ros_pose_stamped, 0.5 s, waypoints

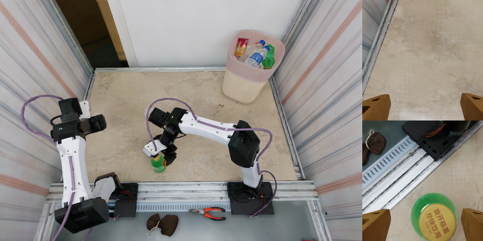R 108 104 156, -48 43 -77, 69 73 -2, 64. L 231 377 238, 54 17 -83, 30 -95 0, 63. Camera -166 0 962, 49 0 -87, -1 -100 -1
right_pose: {position: {x: 0.1080, y: 0.1038, z: 0.1558}, orientation: {x: -0.351, y: -0.872, z: -0.116, w: 0.320}}
right_gripper: {position: 0.0639}
left_pose: {position: {x: 0.2305, y: 0.3771, z: 0.2375}, orientation: {x: -0.945, y: -0.144, z: -0.290, w: 0.045}}
left_gripper: {position: 0.0631}

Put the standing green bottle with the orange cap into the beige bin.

right_pose: {position: {x: 0.1157, y: 0.1122, z: 0.1505}, orientation: {x: -0.361, y: -0.870, z: -0.131, w: 0.309}}
right_gripper: {position: 0.0466}
left_pose: {position: {x: 0.2304, y: 0.3771, z: 0.2374}, orientation: {x: -0.945, y: -0.144, z: -0.290, w: 0.045}}
left_gripper: {position: 0.0642}
